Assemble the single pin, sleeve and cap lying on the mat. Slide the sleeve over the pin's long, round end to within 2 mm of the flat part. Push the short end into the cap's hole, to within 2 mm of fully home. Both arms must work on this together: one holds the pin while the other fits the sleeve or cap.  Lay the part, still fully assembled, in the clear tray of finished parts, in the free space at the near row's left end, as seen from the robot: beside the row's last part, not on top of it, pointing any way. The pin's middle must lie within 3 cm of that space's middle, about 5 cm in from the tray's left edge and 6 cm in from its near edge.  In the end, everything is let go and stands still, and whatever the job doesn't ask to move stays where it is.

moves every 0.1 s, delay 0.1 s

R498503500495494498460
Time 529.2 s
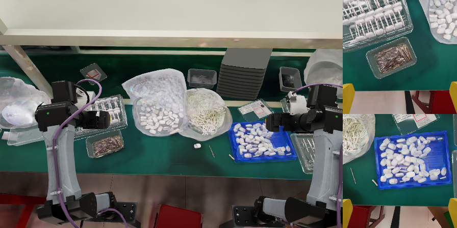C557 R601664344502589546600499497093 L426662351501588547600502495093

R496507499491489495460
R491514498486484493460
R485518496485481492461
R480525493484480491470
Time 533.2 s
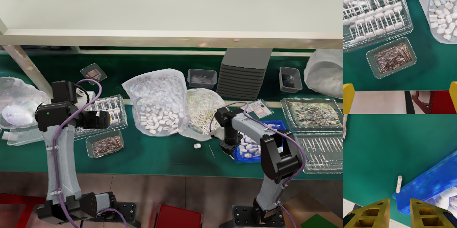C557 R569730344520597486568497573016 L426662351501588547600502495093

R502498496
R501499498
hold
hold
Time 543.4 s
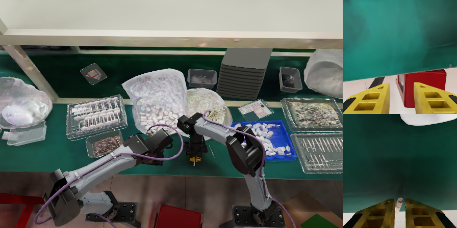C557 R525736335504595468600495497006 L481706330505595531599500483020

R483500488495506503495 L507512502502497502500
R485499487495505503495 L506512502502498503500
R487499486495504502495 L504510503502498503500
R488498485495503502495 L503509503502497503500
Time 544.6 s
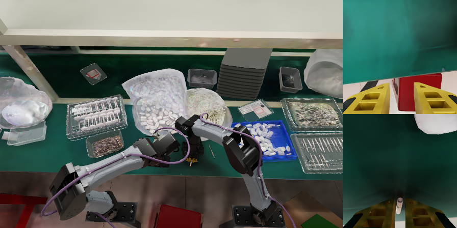C557 R522739336500595468599495487006 L487711329506595531599499484020

R487501484495499503496 L496503503502498503500
R489501485495499503496 L496502502502498503500
R494500486495499501496 L497502501501499502500
R494500487495499501496 L498501501
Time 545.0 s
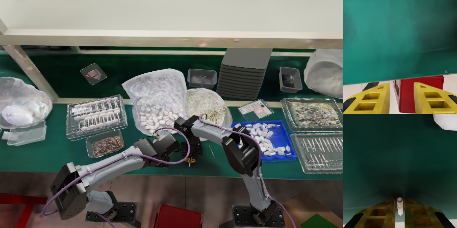C557 R520740335499595468599497487005 L486712330504595532599500485020

R495500487495499501496
R495500487495499501496
R496500488495499501496
R496500488495499501496
R496500488495499501496
R496500488495499501496
R496500488495499501496
R496500488495500501496
R496500488495500501496
R496500488495499501496
R496500489495499501496
R496500489495499501496
R496500489495499501496
R497500489495499501496
R497500489495499501496
R498500494497500501514
R500500500500500500506
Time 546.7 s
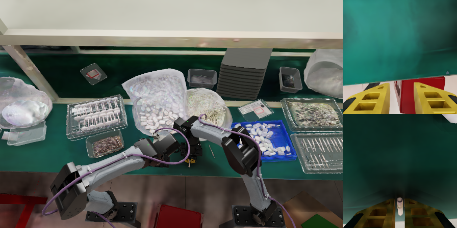C557 R519740335499595468599497487006 L486712330503594533599502486020

R500500500500500500509
R503500502
R504500502
R504500503
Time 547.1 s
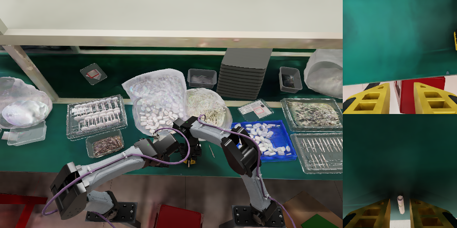C557 R518740334498594467599498487015 L486712330503594533599502486020

R504500503
R504500503
R504494503501500499505
R504488503501500499505
R511476506506494499500
R519465509511487500500
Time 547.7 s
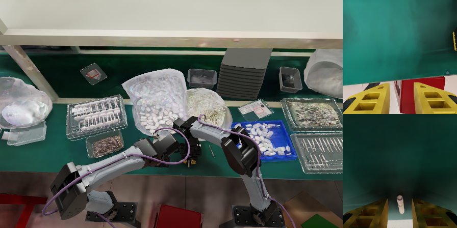C557 R518740334498594467599498487019 L486712330503594533599502486020

R533462512515483501500
R545459516518481501500
R543460521518483502500
R544467528519483503500
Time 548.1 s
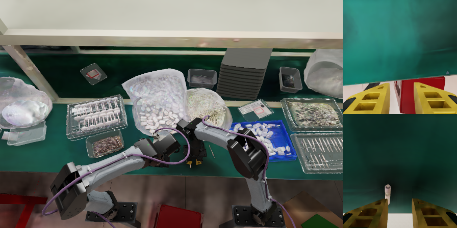C557 R524737332502596471600497499020 L486712330503594533599502486020

R547476529519483503500
R548480526518483502500
R546485526518484502500
R543490528519484503500
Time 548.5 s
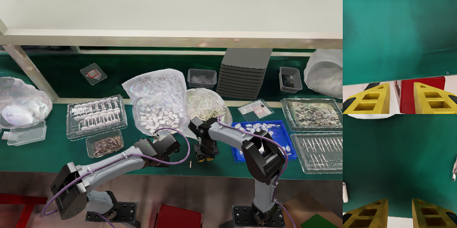C557 R539735336503598483599499514020 L486712330503594533599502486020

R536491525517486502500
R523487523515490502500 L514505501
R510481522513493502500 L528510502
R505477519512495502500 L530509503
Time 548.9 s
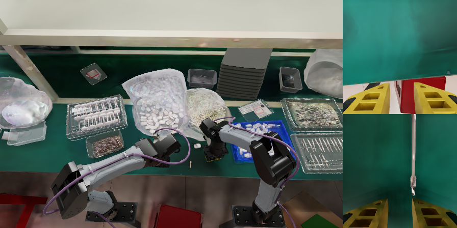C557 R548739338503599490597499524020 L487714330501595531599503485020

R506476516510497501500 L539505508503498496500
R508476513509498500500 L544501512505497494500
R508477512508499500500 L540499512505497494500
R507479511507500500500 L539503511505497495500
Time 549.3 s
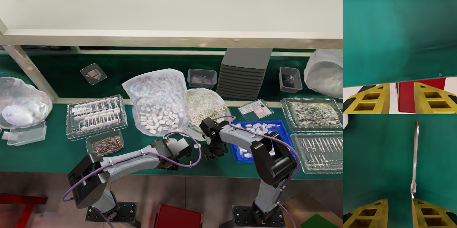C557 R548738340502600494596499527020 L496720329500596528598506482020

R506484507505500500500 L535503511505496495500
R503491503 L535503511505496496500
R501496500 L527499511505496496500
R500498499 L522498510505497496500
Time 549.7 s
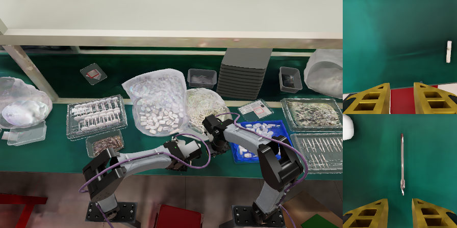C557 R549734343502600500596498528020 L505725329500596528598505483020

L519498510506497496500
L520500510505497497500
R498499501 L519500509505497497500
R498499502 L518498510505497497500
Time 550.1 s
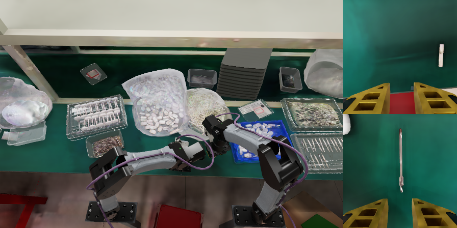C557 R550734342503600499596497528020 L508728329501596528599504483020

R498499502 L516497509506497497500
R498499502 L516497509506498497500
R498499501 L516497509505498497500
L515496509505498497500
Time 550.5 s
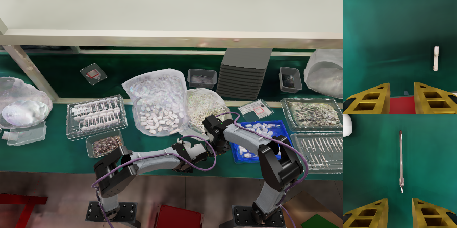C557 R550734342503600500596497528020 L510729329501596529599504484020

L513494510505497497500
L511493509505498497500
L510492508505498498500
L509492508505498498500
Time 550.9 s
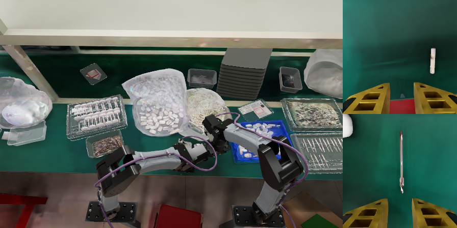C557 R550734342503600500596497528020 L512731330501596529599504484020

L509492508505498498500
L508492508505498498500
L507493507504498498500
L504496504502498499500
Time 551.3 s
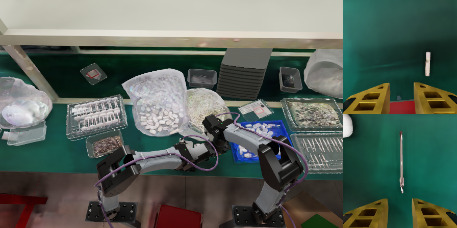C557 R550734342503600500596497528020 L513729331502595531599503485020

L502499502
hold
hold
hold
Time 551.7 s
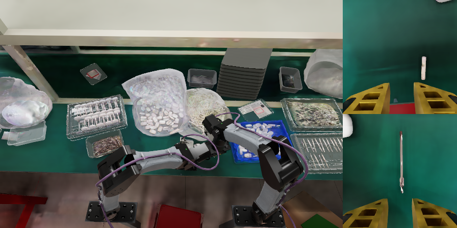C557 R550734342503600500596497528020 L514729332503594533599502486020

hold
R500505501
R501508501
R501511502500499500500
R501511501
R502514500
R503517499
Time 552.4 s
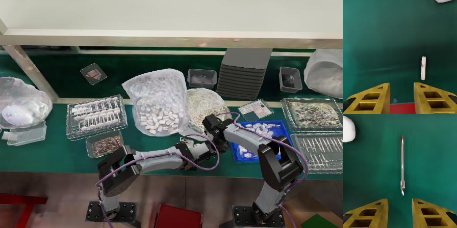C557 R549734343502600501596498528020 L514729332503594533599502486020

R504520498
R505523496497499499500
R506522494496499498500
R506521493496499498500
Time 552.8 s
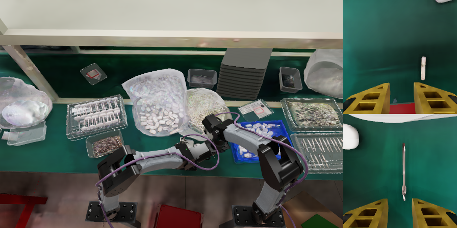C557 R548734345501600504596498528020 L514729332503594533599502486020

R506520493496498498500
R506520492495498497500
R506519492495499497500
R506518493495499497500
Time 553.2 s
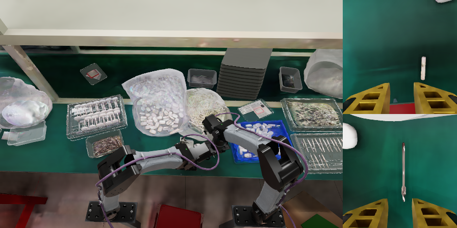C557 R548735345501600503596498528020 L514729332503594533599502486020

R506516493496499498500
R504510496
R502503499
hold
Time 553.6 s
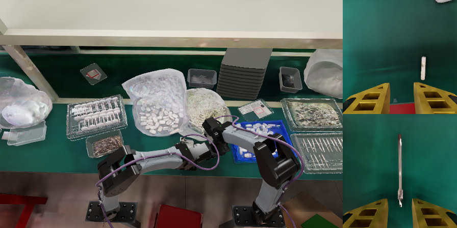C557 R550739343503600500596497529020 L514729332503594533599502486020

hold
hold
R500503500
R500506500
R500508500
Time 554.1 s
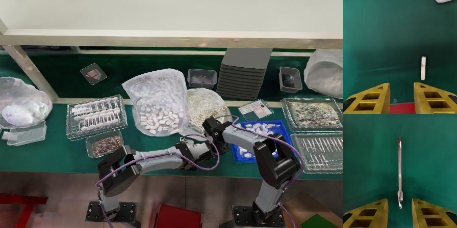C557 R550739343502600500596498529020 L514729332503594533599502486020

R501507499
R501504499
R501503499
R501503498
R501503498
R501503498
R501503498
R501503498
R501503498
R501503498
R501503498
R501503498
R501503498
R501503498
R501503498
R501503498499500499480
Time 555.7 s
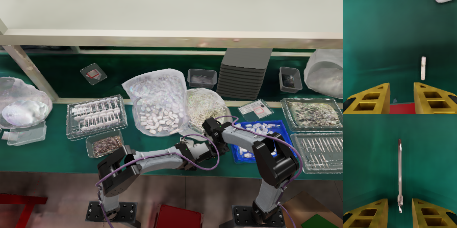C557 R550740343502600500596498529020 L514729332503594533599502486020

R501503498499500499480
R501503498499500499494
R501503498
R501503498
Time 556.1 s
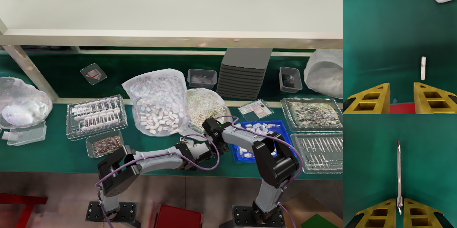C557 R550740344502600501596498529004 L514729332503594533599502486020

R501503498
R501503498
R501503498
R501503498
R501503498
R501503498
R501503498
R501503498
R501503498
R501503498
R501503498
R501503498
R501503498
R501503498
R502490499500497501497
R503476499501493502497
R504473500503486505497
R504469500504481508497
R503467502508478510497
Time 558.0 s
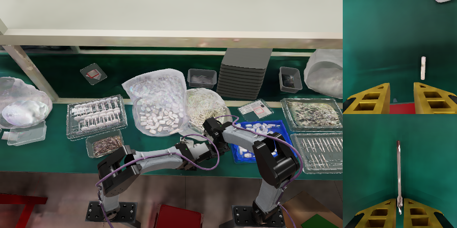C557 R551740343502600500593498536004 L514729332503595533599502486020

R500467501509475512497
R498469502510474512497
R496471505511473512497
R495472507513473512497
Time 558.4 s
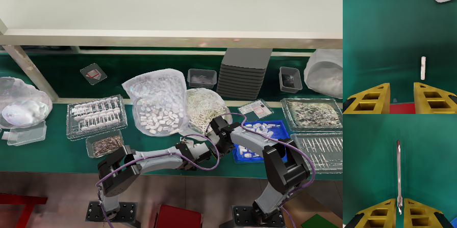C557 R554736342496600503585502552004 L514729332503595533599502486020

R494472508515473513497
R494473508516473513497
R494472510517473513497
R493473511518473512497
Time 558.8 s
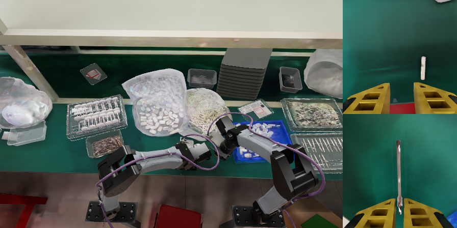C557 R556733342488599508568503573004 L514729332503595533599502486020

R493473511519473511497
R493473511520473511497
R493473511521473510497
R493473512522473510497
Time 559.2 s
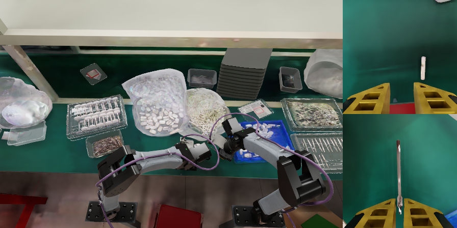C557 R557732342480597514549497587004 L514729332503595533599502486020

R493474512522473509497
R493474512523474509497
R492474512523474508497
R492474512524474508497
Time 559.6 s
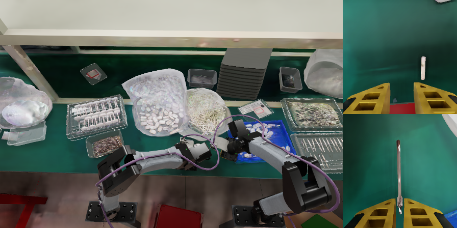C557 R559731343473594521528487595004 L514729332503595533599502486020

R492473513525474507497
R493474513526475507497
R492473512526475506497
R492473513526476506497 L508500500501501500500
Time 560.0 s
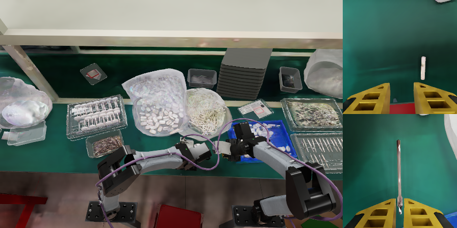C557 R560731343466590527507473596004 L514729332503595533599502486020

R491473513525478505497 L515500500
R491474513523481505497 L519500500
R491474512521484505497 L514505500
R491474511519487505497 L507509501500500501500
